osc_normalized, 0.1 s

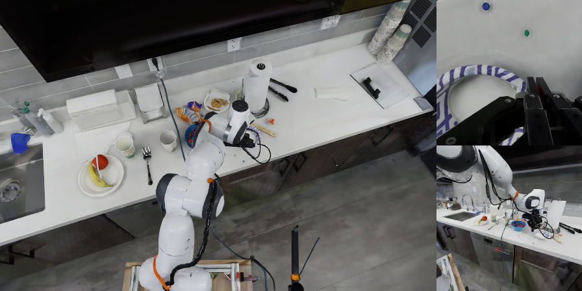R 644 -248 77, 4 -1 -100, 11 99 -1, 6. Camera -52 -147 1360, 47 -1 -88, -1 -100 0

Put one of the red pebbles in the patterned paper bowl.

[0.038, -0.041, -0.030, 0.000, 0.000, 0.000, 0.99]
